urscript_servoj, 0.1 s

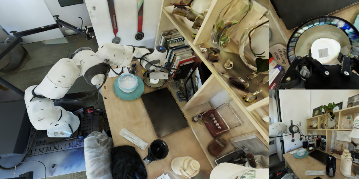R joints 23 54 -3 -74 4 128 -61, 699 267 41, 1 0 -100, -98 20 -1, 74. Camera 415 -328 954, 9 50 -86, 98 -18 0
servoj([0.4067, 0.9388, -0.0592, -1.2912, 0.0700, 2.2388, -1.0656])
rq_move(40)

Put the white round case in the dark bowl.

servoj([0.4003, 0.9496, -0.0538, -1.2955, 0.0764, 2.2529, -1.0728])
rq_move(156)
